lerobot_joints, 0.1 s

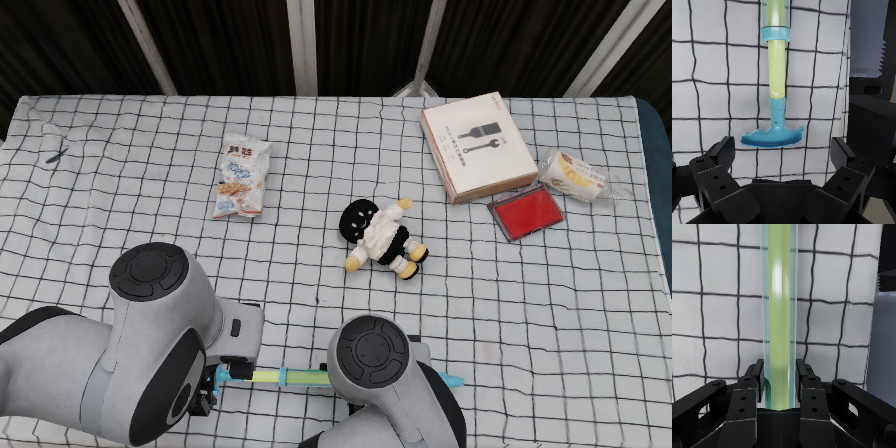R joints 27 2 8 -162 0 164 76, 298 -42 51, -1 0 -100, -100 -7 1, 26. L joints -8 -13 -7 -166 -6 142 33, 287 173 97, -19 1 -98, -98 -5 19, 85. Camera 246 -9 823, 38 3 -93, 9 -100 1
{"right_j1.pos": 27.2, "right_j2.pos": 2.2, "right_j3.pos": 7.7, "right_j4.pos": -162.0, "right_j5.pos": 0.1, "right_j6.pos": 163.7, "right_j7.pos": 75.7, "right_grip.pos": 30, "left_j1.pos": -8.0, "left_j2.pos": -12.9, "left_j3.pos": -6.6, "left_j4.pos": -165.7, "left_j5.pos": -6.0, "left_j6.pos": 141.6, "left_j7.pos": 32.6, "left_grip.pos": 100}

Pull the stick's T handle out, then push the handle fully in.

{"right_j1.pos": 27.2, "right_j2.pos": 3.2, "right_j3.pos": 7.6, "right_j4.pos": -161.3, "right_j5.pos": -2.0, "right_j6.pos": 164.5, "right_j7.pos": 78.0, "right_grip.pos": 0, "left_j1.pos": -8.2, "left_j2.pos": -11.3, "left_j3.pos": -6.7, "left_j4.pos": -164.7, "left_j5.pos": -7.7, "left_j6.pos": 142.5, "left_j7.pos": 33.6, "left_grip.pos": 100}
